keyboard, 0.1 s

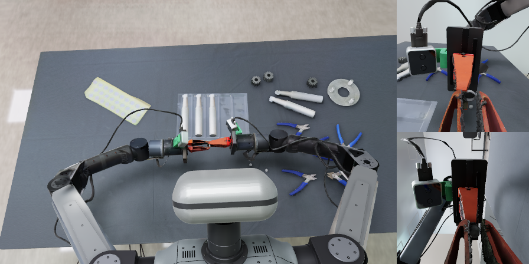R 31 988 373, -100 0 -4, 0 100 0, 9. L 8 989 370, 100 0 4, 4 0 -100, 10. Camera 1165, -2 92 39, 100 2 0

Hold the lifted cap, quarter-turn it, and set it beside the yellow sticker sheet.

R> z23 L> x10
